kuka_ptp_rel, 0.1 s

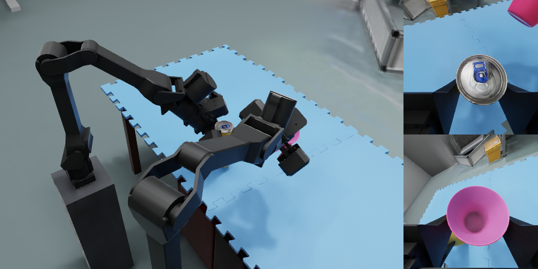R joints 18 91 62 -5 -11 28, 430 -75 192, 72 44 -54, 16 -86 -49, 66. L joints -26 90 52 -10 0 0, 369 67 106, 60 -30 -74, -45 -89 0, 50. Camera -107 -548 794, 41 63 -66, 83 -55 -1

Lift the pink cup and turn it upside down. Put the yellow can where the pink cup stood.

R: GRIP(60.7)
L: PTP_REL {A1 0.01, A2 0.56, A3 -0.46, A4 0.92, A5 0.18, A6 0.09}
L: GRIP(43.1)
